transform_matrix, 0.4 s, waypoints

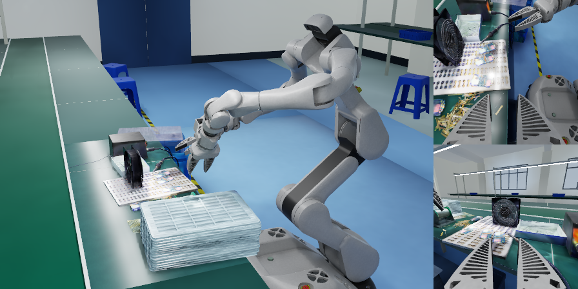R 526 -237 78, 88 42 -21, 43 -90 0, 54. L 557 85 116, 3 -56 -83, -100 -5 0, 54. Camera 1061 1690 833, -32 -88 -34, -94 34 0
right matrix: 0.190 0.434 0.881 0.526 0.089 -0.901 0.425 -0.237 0.978 -0.003 -0.210 0.078; gripper: 0.054
left matrix: 0.036 -0.999 0.029 0.557 -0.830 -0.046 -0.556 0.085 0.556 -0.004 -0.831 0.116; gripper: 0.054

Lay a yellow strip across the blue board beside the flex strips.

left matrix: 0.040 -0.999 0.027 0.551 -0.827 -0.048 -0.560 0.089 0.560 0.000 -0.828 0.121; gripper: 0.056
